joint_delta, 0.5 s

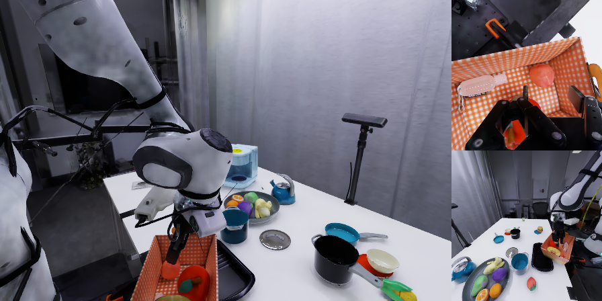R joints -1 -9 1 -165 40 141 9, 293 64 146, -14 40 -91, 70 69 19, 63. Camera 121 -423 552, 55 79 -27, 82 -57 -3

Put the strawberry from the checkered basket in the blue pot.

R500516494498528516476499
